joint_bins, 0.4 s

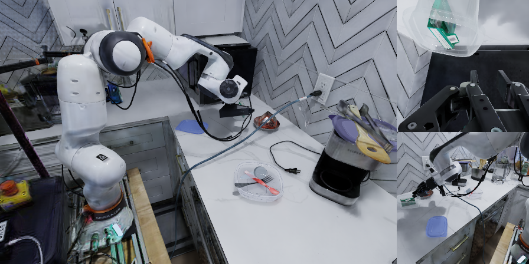R joints 31 13 -19 -114 94 145 -124, 689 243 128, 53 67 -52, -83 53 -16, 29. Camera 109 -551 589, 35 74 -57, 90 -44 -2

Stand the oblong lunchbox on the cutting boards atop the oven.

125 128 131 128 128 129 127 84
